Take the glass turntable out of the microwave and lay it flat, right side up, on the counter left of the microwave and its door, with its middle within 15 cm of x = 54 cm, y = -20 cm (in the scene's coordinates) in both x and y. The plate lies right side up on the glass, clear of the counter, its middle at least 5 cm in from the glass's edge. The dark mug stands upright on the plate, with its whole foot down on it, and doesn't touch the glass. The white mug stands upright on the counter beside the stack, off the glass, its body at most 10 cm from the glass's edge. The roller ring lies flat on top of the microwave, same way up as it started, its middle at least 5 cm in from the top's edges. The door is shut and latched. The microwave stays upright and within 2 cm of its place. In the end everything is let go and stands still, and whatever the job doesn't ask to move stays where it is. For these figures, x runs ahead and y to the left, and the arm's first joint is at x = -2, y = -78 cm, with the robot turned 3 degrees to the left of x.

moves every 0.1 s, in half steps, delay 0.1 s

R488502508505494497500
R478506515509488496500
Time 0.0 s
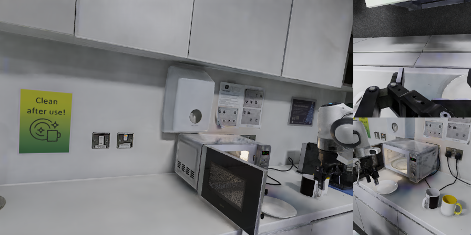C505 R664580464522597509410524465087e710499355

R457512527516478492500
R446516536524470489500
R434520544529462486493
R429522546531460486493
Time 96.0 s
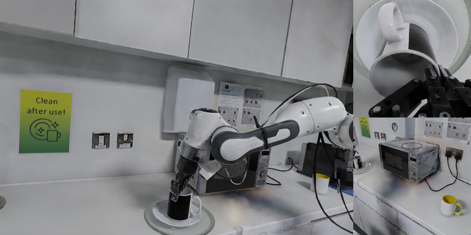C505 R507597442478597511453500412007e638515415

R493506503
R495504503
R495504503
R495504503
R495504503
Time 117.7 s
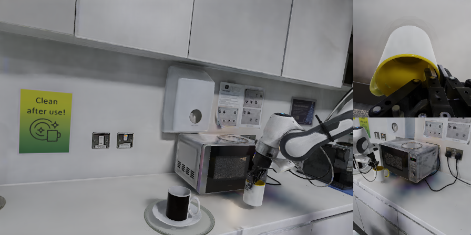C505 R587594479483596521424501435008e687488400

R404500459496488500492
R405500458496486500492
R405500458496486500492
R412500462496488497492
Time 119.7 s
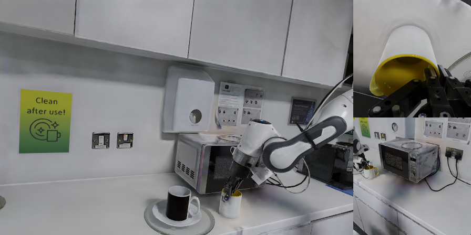C505 R561602463480596517436500423008e672492407

R493502503
R493502503
R493502503
R493502503
R495502504
R499502503
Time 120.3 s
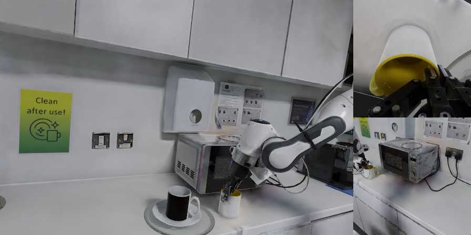C505 R560602463479596517435500424008e671492407

hold
R504502500
R506502499
R506502499
R506502499
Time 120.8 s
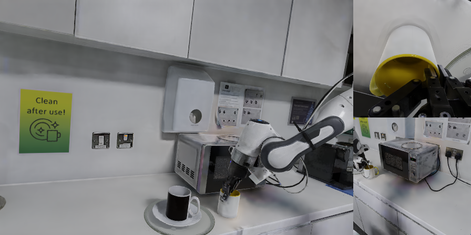C505 R559602464479596517435499424008e671493408

R506502499
R504502500
R504502500
R504502500
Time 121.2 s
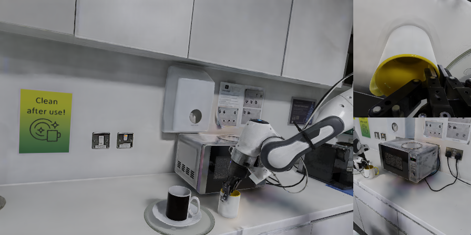C505 R559602464480597517435499424008e671493408

hold
R502502499501500497522
R502502499501500497522
R502502499500500500521
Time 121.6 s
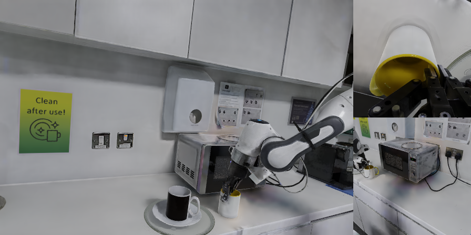C505 R560602464481597517435500424012e671493408

R497500499500500500514
R497500499501500502505
hold
hold
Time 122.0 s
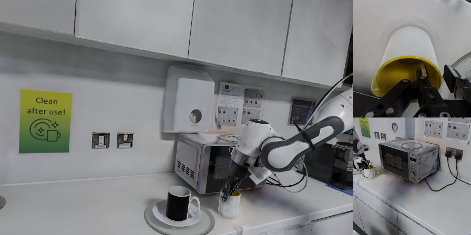C505 R560602464481597517435500424030e671493408

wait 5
R503480496
R507462492
R514436487
R521414484
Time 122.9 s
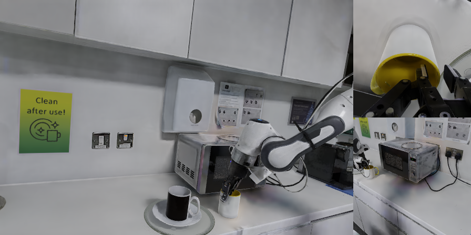C505 R559601464480596517435500424030e672492407

R527404478
R528402476
R524430476495500498500
R518458478492498497500
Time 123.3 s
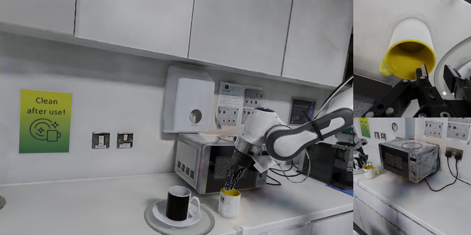C505 R561589463480596520435502424030e677490403

R512482483492498497500
R508494485492498497500
R507498486492496497500
R505496487492496497500
